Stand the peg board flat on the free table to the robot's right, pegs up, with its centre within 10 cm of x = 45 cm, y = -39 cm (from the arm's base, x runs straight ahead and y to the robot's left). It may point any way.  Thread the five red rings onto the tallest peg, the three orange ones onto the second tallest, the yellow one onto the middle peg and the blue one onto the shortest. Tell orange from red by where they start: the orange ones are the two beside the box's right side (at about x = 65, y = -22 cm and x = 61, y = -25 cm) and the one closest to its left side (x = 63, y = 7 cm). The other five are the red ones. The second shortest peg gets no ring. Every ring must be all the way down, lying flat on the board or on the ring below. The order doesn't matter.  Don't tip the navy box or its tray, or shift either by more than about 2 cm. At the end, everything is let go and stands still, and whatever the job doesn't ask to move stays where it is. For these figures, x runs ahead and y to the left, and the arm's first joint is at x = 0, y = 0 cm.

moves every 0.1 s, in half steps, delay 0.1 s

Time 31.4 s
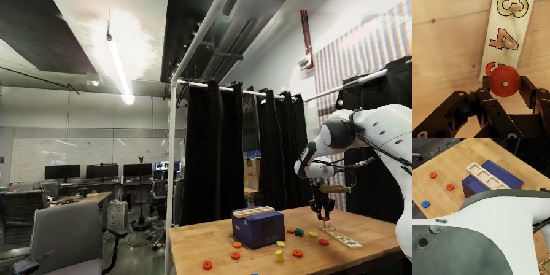C492 R655587485500600501400500490036e622483376

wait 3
R499504496
R499508496
R499520496
R499532498
R499542498
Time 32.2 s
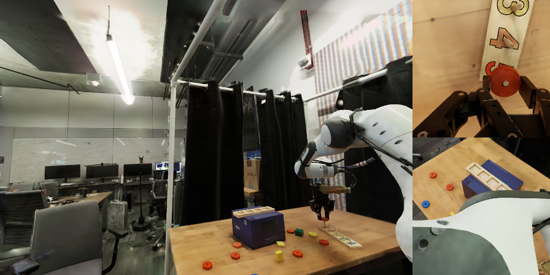C492 R655588485500600501401500490036e622483376

R500546500
R500540500
R500532500
R500522500
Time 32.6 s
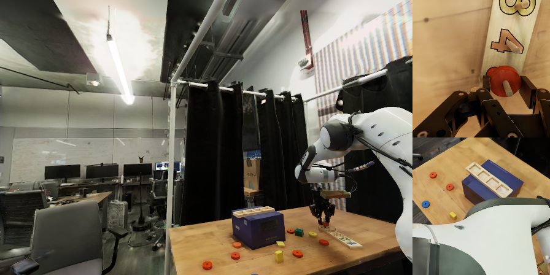C492 R655594485500600501400500490036e622485378

R499516498
R499508498500500500517
R499506498500500500517
R499504498500500500517
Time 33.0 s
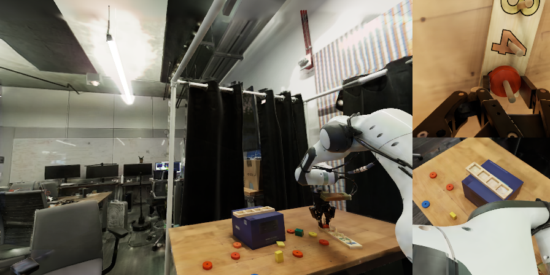C492 R655596486500600501400500490039e622485379

R499502498500500500511
R499502498
R499504498
R499502498
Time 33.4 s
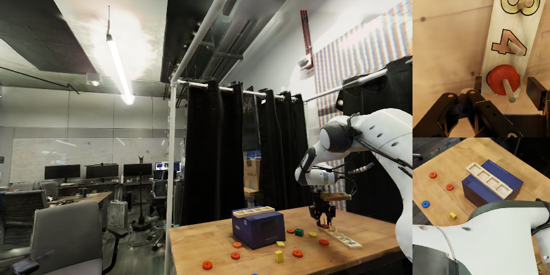C492 R655596486500600501400500490053e622485379

R499502498
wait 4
R500490500
R499480498
R499450498
R499420498
R495398491500500500507
R492390481498500499507
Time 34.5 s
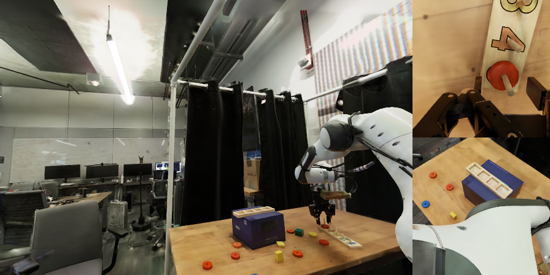C492 R655592486500600503401500490054e622484377

R475410451496502499505
R458436425493506498500
R434470384493510498500
R416492352493516496500
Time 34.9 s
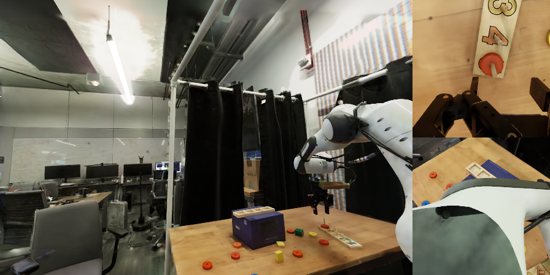C492 R651581483498600503401499490060e621478371

R408502335494520495500
R409504329498520494500
R419502343498518494500
R431500356501516496500
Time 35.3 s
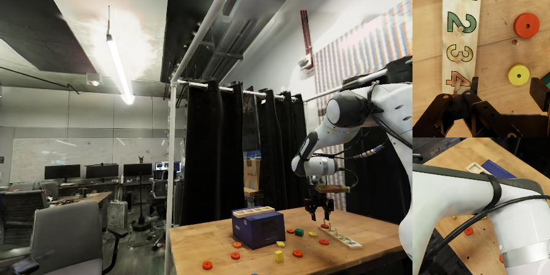C492 R638583465498600500400498497060e617469358

R450508390501514496500
R467518418503512495500
R484532455503508495500
R497544482501506496500
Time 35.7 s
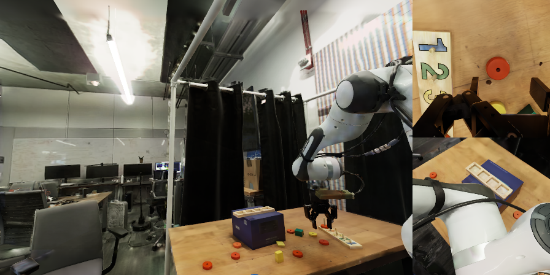C492 R629586450498600500400498501060e615463348

R504538499501506496500
R505530511501506496500
R504518513501506496500
R503508511499506496500
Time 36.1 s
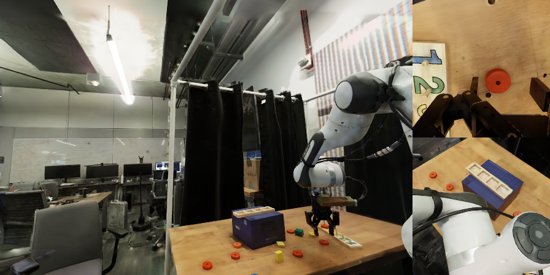C492 R629592449499600501400499501060e615463348

R503500510499506496500
R503496510499506498500
R501496510
R501496510
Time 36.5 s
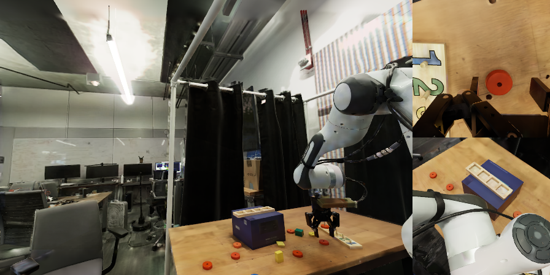C492 R629593449499600501400499502060e615464349

R501496510
R502496508
R504498505
R504500501
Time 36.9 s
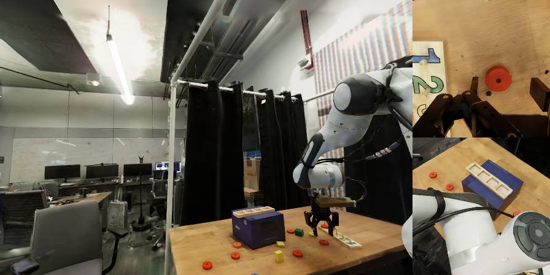C492 R629592450499600502400499504060e615464349

R504502499
R503502497
R503500497
R501498496
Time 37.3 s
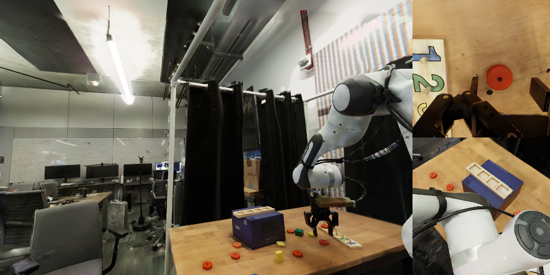C492 R629593450500600501400500504060e615464350

R501498498
hold
hold
hold
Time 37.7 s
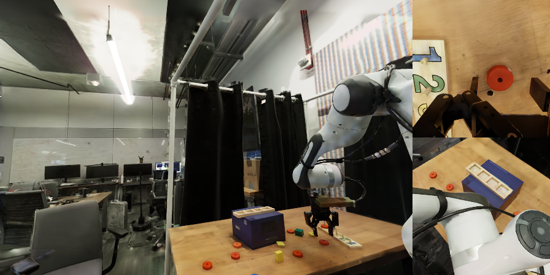C492 R629592450500600501400500504060e615464350

hold
R501508502
R501516504
R502526508
R502534512
R503536516
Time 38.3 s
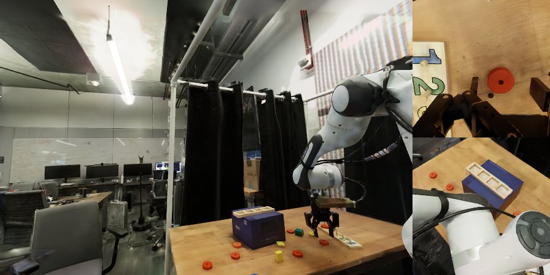C492 R629594450500600500400500504060e615465351

R502536520
R502532520
R499526519
R499520517
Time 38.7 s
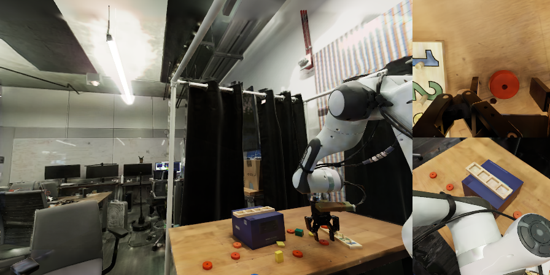C492 R630598450501600499400501504060e614466355

R498514513
R497510511
R497506511507500502500
R497504509507500502500
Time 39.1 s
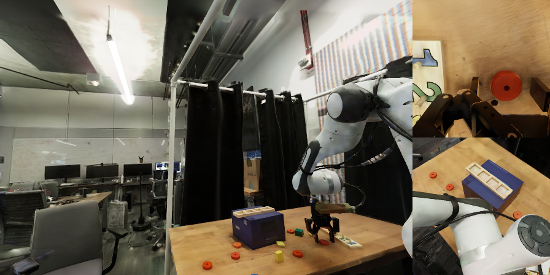C492 R630600451501600498400501504060e614467356

R496502507
R495504504502500501460
R496504499502498501460
R496504499502498501460
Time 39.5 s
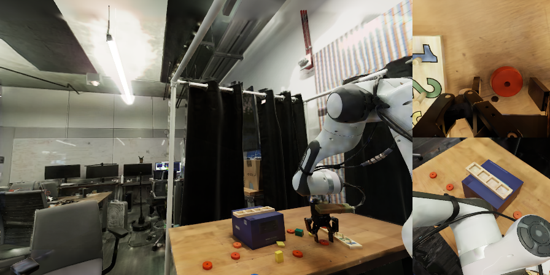C492 R630600452501600500400501504053e614467356

R496502499502498501460
R495502497501498502461
R496504495501498502463
R496502495501498502463
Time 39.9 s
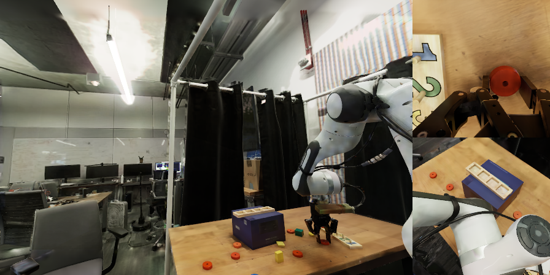C492 R630600453501600501400501504037e614467356

R496502495501500502463
R498502494
R498502494
R498502494
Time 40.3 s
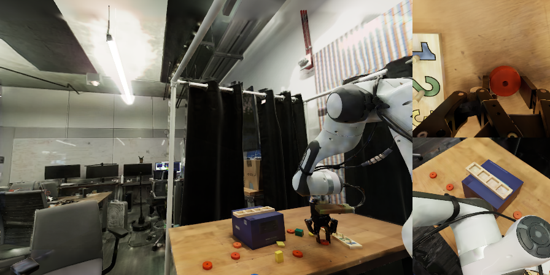C492 R630600453501600501400501504037e614467356

R498502494
R497492490
R498482488
R496454480
R496424472
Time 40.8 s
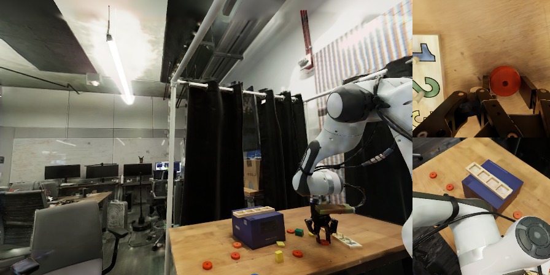C492 R630600452500600502400500504037e614467355

R498404473
R503392474
R523400501
R544414527
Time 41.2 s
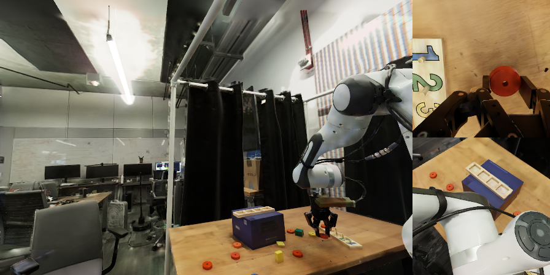C492 R628591450498600502400498504037e615464350

R576434571496500495490
R600448610496498495490
R611460633494498495490
R613474646493500496490
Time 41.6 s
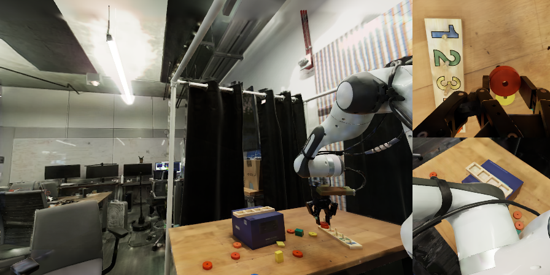C492 R636581457499600504400498504037e616464350

R599488639493500496490
R587496628493500496490
R564508602493500498490
R548516577493500498490
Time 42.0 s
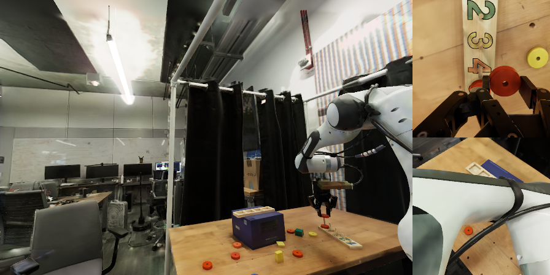C492 R649579474499600504400499504037e619472363

R533516553495500497490
R524514537
R518502524
R516494518
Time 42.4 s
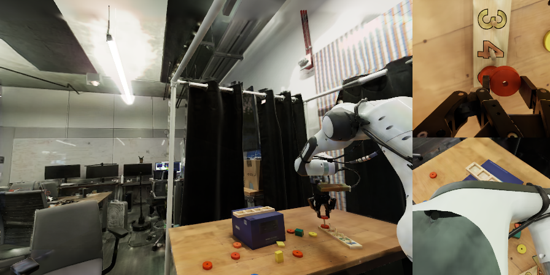C492 R652584481500600503400500504037e620477371

R515488514
R514486511
R513486509
R513486509
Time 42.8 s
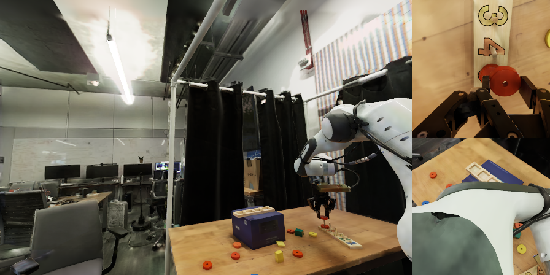C492 R652584482500600503400500504037e620478372

R513488509
R511492507
R507498504
R504502501
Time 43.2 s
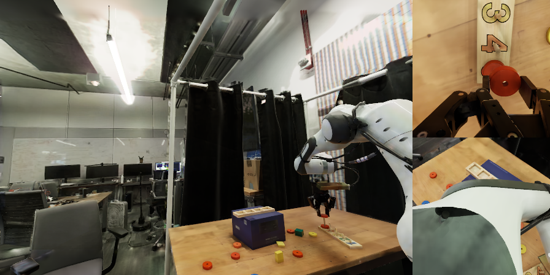C492 R654582483500600502400500504037e621479373

hold
hold
hold
hold
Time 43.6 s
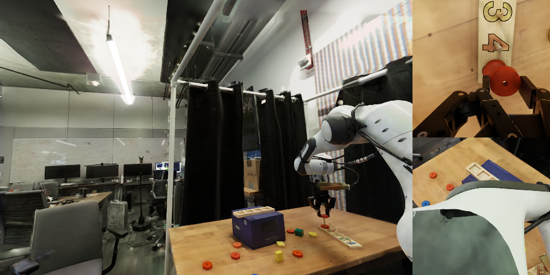C492 R654583483500600501400500504037e621480373

R499498498
R499498498
R499498498
R499498498
hold
R501498502
R502500506
R502502508
R505502509
R505504509
R505506509
R504508507
